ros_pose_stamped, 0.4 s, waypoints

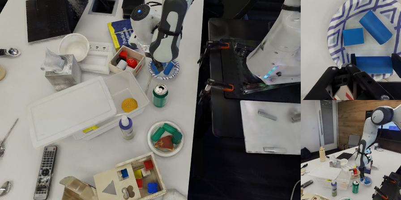R 422 -63 59, -20 -11 -97, -43 90 -1, 59. Camera 410 547 894, 3 -45 -89, -100 -8 0
pose: {position: {x: 0.4215, y: -0.0630, z: 0.0588}, orientation: {x: 0.218, y: -0.969, z: 0.030, w: 0.112}}
gripper: {position: 0.0591}

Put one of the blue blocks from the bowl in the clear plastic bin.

pose: {position: {x: 0.4810, y: 0.0364, z: 0.1693}, orientation: {x: 0.190, y: -0.982, z: -0.001, w: -0.001}}
gripper: {position: 0.0194}
